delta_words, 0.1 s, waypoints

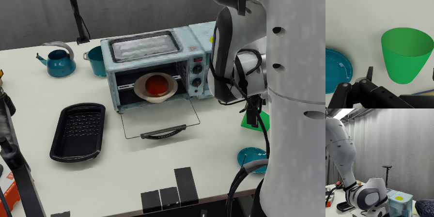R 273 656 645, 24 97 8, 43 -18 89, 88. Camera 722, -3 69 72, 100 4 0

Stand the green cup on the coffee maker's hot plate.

R right 7 down 26 away 10 ccw 1
